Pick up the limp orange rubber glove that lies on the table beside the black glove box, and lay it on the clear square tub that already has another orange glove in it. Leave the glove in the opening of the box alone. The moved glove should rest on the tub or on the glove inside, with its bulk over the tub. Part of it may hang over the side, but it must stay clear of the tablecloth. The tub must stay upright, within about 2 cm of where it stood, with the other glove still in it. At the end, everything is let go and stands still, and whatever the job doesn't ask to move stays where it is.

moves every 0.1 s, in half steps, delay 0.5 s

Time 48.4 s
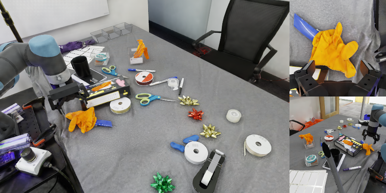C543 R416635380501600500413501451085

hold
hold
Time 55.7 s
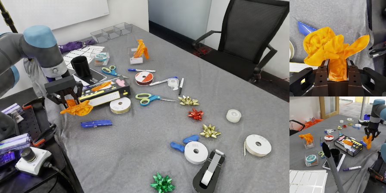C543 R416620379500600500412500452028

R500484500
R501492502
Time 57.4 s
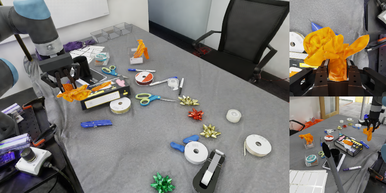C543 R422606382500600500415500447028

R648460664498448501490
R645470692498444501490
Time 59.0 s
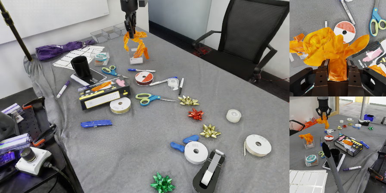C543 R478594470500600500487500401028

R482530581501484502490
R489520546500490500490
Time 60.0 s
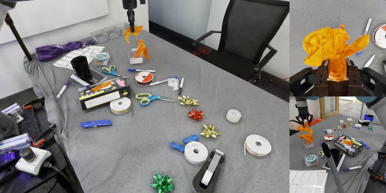C543 R474603502500600500510500400028

hold
hold
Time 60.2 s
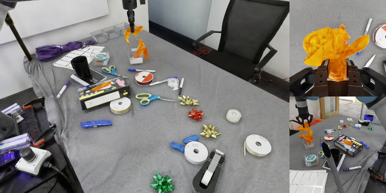C543 R474603503500600500510500401028

R502512495
R504522492
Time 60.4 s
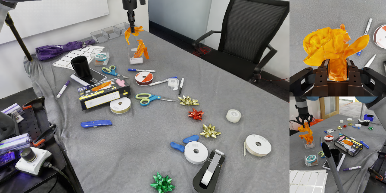C543 R474603503500600500510500401028

R505534490
R505532490
R505538490
R505542490
R502546489
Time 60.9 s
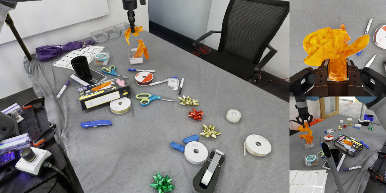C543 R475604503501600500510500401028

R502548489
R502548489
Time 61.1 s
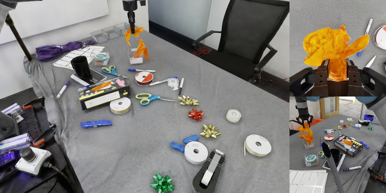C543 R475606502501600500510500401028

R503540490
R503538490
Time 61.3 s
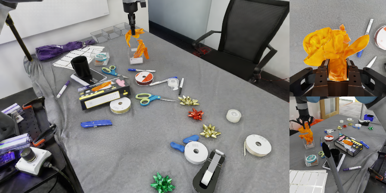C543 R475608502501600500510500401028

R502536493
R502536493
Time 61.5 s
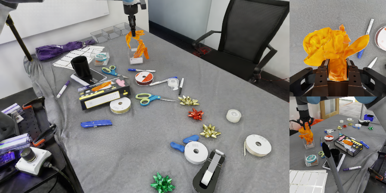C543 R475610502501600500510500401028

R501534496
R501532496
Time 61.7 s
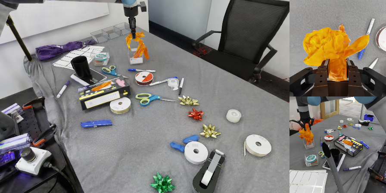C543 R475613501501600500510500401028

R501530496
R500528494
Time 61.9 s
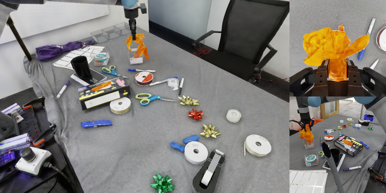C543 R476615501501600500510500401028

R500526494
R500524494
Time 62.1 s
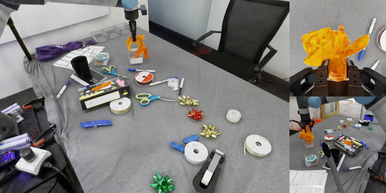C543 R476616501501600500510500401028

R501520496
R501520496
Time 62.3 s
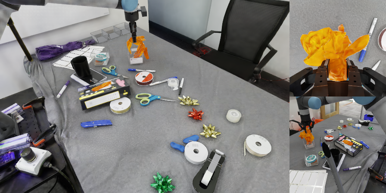C543 R476618501501600500510500401028

R501518496
R501516496
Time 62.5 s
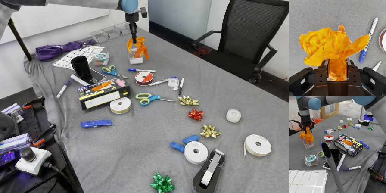C543 R476619501501600500510500401028

R500516494
R500514494
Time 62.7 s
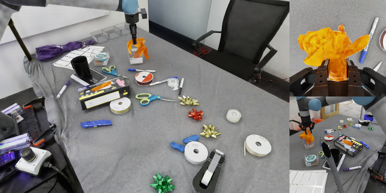C543 R476620501501600500510500401028

R498514494
R499514496
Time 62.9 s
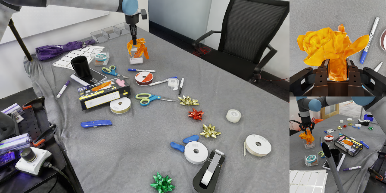C543 R476621501501600500510500401028

R499514496
R501514496
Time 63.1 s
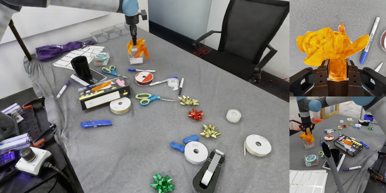C543 R476622501501600500510500401028

R501514496
R499514496
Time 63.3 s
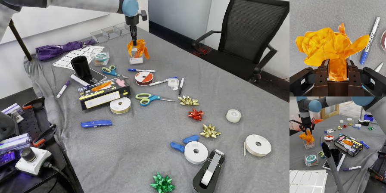C543 R476622501501600500510500401028

R498514494
R498514494
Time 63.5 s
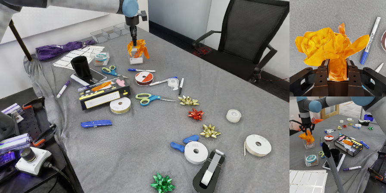C543 R476623501501600500510500401028

R498514494
R499512496
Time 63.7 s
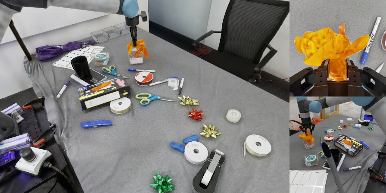C543 R476624501501600500510500401028

R501510496
R501508496
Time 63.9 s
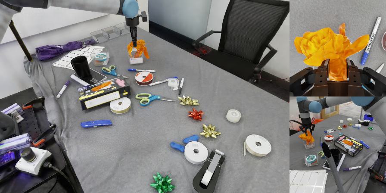C543 R476624501501600500510500401028

R499506496
R499506496
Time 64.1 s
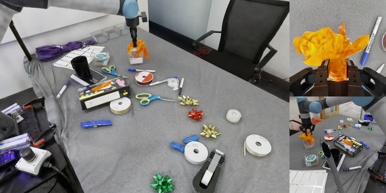C543 R476625501501600500510500401028

R499504496
R499504496
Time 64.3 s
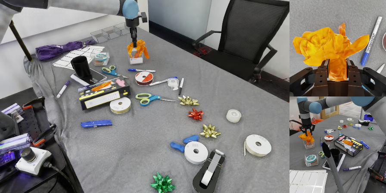C543 R476625501501600500510500401028

R499504496
hold
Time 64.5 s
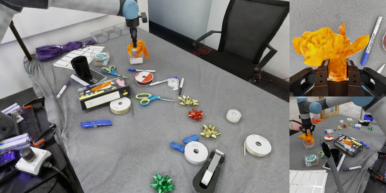C543 R476625501501600500510500401028

hold
hold
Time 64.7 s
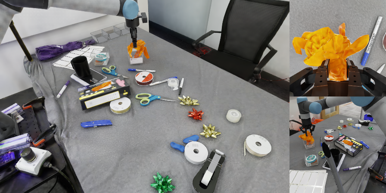C543 R476625501501600500510500401028

hold
R501498502500500500540
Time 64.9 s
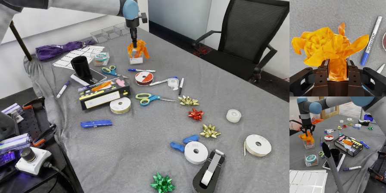C543 R476626500501600500510500401028

R501496502500500500540
R501496502500500500540
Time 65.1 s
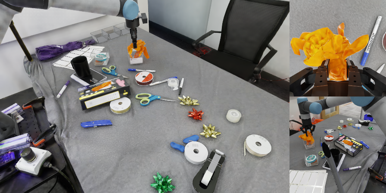C543 R476626500500600500510500401028

R501494502500500500540
R501492502500500500540
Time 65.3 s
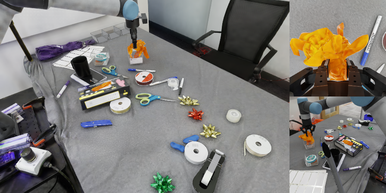C543 R476626500500600500510500401028

R503488501500500500533
R503474501500500500518
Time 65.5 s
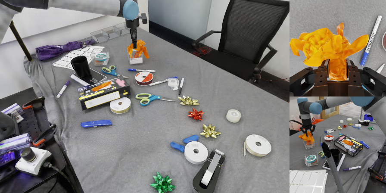C543 R476626500500600500510500401028

R503460503502500499517
R503432503502500499510
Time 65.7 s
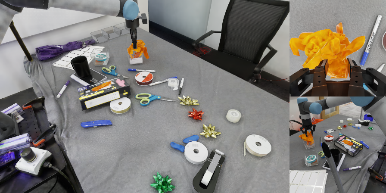C543 R475626500500600500510500401052

R503406503
R503384503
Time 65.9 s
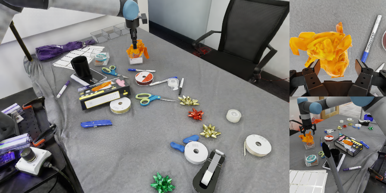C543 R475626500500600499510500401068

R503370501
R503374501
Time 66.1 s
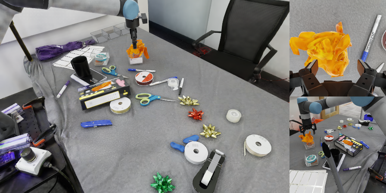C543 R475625500499600499510499401083

R503380501
R503398501
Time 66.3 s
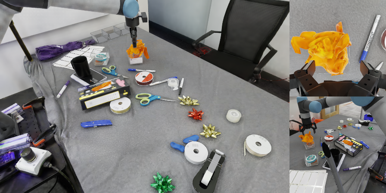C543 R475622500499600499510499401085

R504414501
R504434501
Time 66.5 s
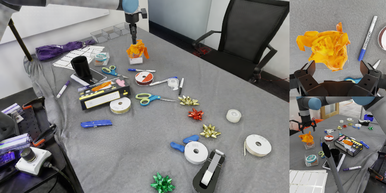C543 R475616500499600499510499401085

R503448501
R503462501
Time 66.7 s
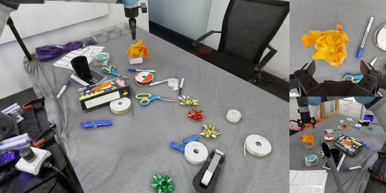C543 R475609500499600499510499401085

R503472501
R503478501
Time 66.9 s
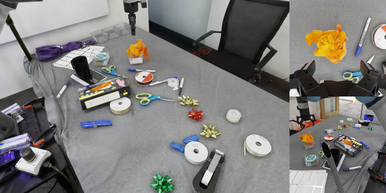C543 R475604500499600499510499401085

R503480501
R503484501
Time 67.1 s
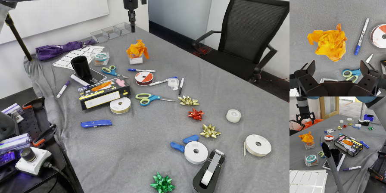C543 R475601500499600499510499401085

R503488501
R502494499
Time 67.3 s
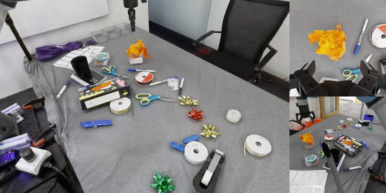C543 R475600500499600499510499401085

hold
hold
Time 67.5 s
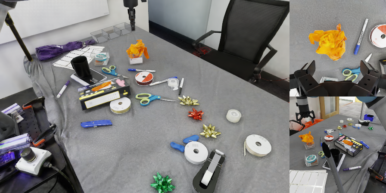C543 R475599500499600500510500400085

hold
R500504500
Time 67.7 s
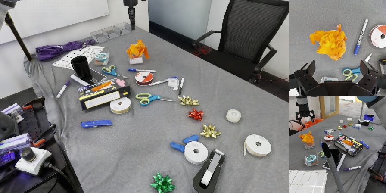C543 R476598500500600500510500400085

R500504500
R500504500
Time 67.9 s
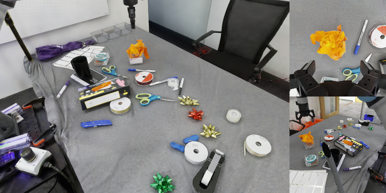C543 R476597500500600500510500401085

R500504500
R500504500
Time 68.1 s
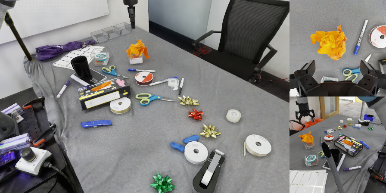C543 R476597500500600500510500401085

R500504500
R500504500
R500504500
R500504500
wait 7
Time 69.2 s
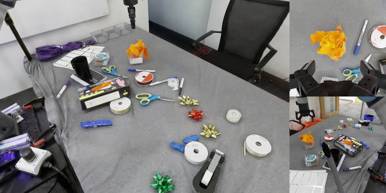C543 R476598500500600500510500401085

hold
hold
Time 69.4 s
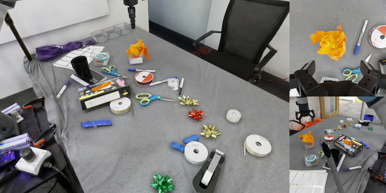C543 R476598500500600500510500401085

hold
hold
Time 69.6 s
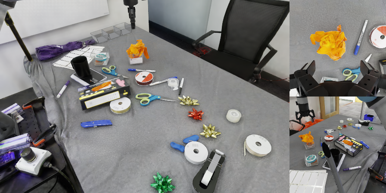C543 R476598500500600500510500401085

hold
hold
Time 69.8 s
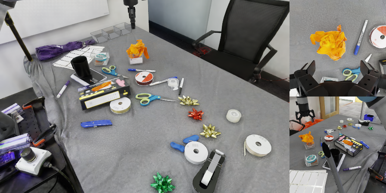C543 R476598500500600500510500401085

hold
hold
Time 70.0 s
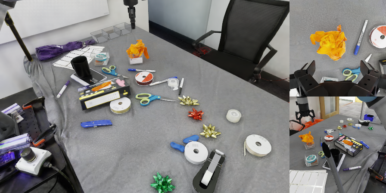C543 R476598500500600500510500401085

hold
hold
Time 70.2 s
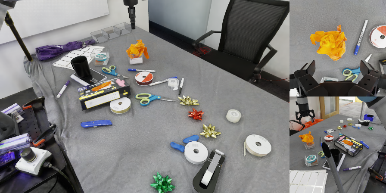C543 R476598500500600500510500401085

done
